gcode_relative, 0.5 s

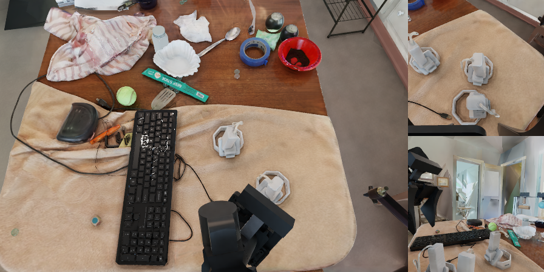R 174 -102 172, 36 -60 -71, -86 -51 -1, 62. Camera 155 -3 767, 38 -14 -91, -35 -94 0

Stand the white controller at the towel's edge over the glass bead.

G91 G1 X13.1 Y-24.9 Z-49.6 A-0.2 B1.0 C-0.3 S62.0
